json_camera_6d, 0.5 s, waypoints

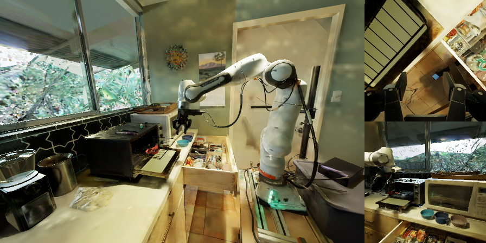R -6 79 887, -9 97 23, 86 -4 51, 58. Camera 486, -4 -98 -22
{"arm": {"position": [-0.006, 0.079, 0.887], "rotation": [-0.508, -0.240, 0.827, 0.857, -0.045, 0.513], "gripper": 0.058}}

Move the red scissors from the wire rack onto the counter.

{"arm": {"position": [-0.163, 0.116, 0.858], "rotation": [0.144, -0.217, 0.965, 0.983, 0.140, -0.115], "gripper": 0.059}}
